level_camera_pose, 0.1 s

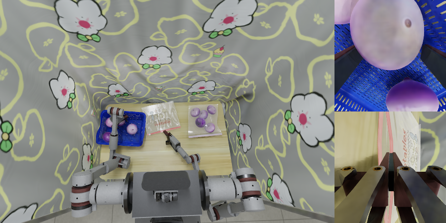R -15 1312 320, -49 51 71, -10 -84 53, 0. L -357 1312 384, -1 100 1, 74 0 67, 77. Camera 1347, 0 94 35, 100 0 0
R496828330451551571490416553000 L411828346499600501574500567077

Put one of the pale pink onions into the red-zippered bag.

R497828330452551571489416553000 L410829346499600501574500567047
